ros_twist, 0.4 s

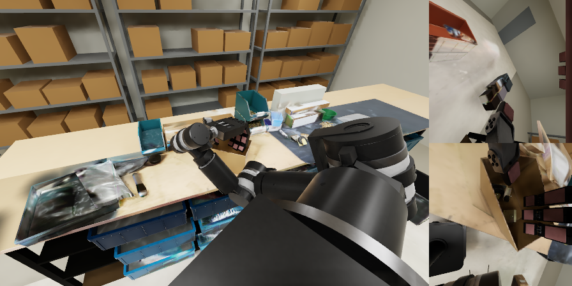R 533 -538 133, 72 -48 -50, -68 -62 -39, 61, tips -27 91 161, -22 154 180, -28 176 155, -25 195 128. L 404 481 60, 94 -1 -34, -12 -94 -32, 122, tips -34 -91 164, 70 -223 214, 65 -250 189, 62 -267 155. Base. Head -44 38. Camera 89 -40 655, 56 -55 -61, -70 -72 1

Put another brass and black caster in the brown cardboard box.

right_twist: {linear: {x: -0.049, y: -0.050, z: 0.157}, angular: {x: -0.04, y: 0.11, z: -0.03}}
right_gripper: {position: 0.060}
right_thumb: {thumb_x: 0.000, thumb_y: 0.000, thumb_z: 0.000}
right_index: {index_x: 0.000, index_y: 0.000, index_z: 0.000}
right_middle: {middle_x: 0.000, middle_y: 0.000, middle_z: 0.000}
right_ring: {ring_x: 0.000, ring_y: 0.000, ring_z: 0.000}
left_twist: {linear: {x: -0.001, y: 0.001, z: 0.000}, angular: {x: 0.00, y: 0.00, z: 0.00}}
left_gripper: {position: 0.122}
left_thumb: {thumb_x: 0.000, thumb_y: 0.000, thumb_z: 0.000}
left_index: {index_x: 0.000, index_y: 0.000, index_z: 0.000}
left_middle: {middle_x: 0.000, middle_y: 0.000, middle_z: 0.000}
left_ring: {ring_x: 0.000, ring_y: 0.000, ring_z: 0.000}
cmd_vel: {linear: {x: 0.000, y: 0.000}, angular: {z: 0.000}}
head: {pan: 0.00, tilt: 0.00}
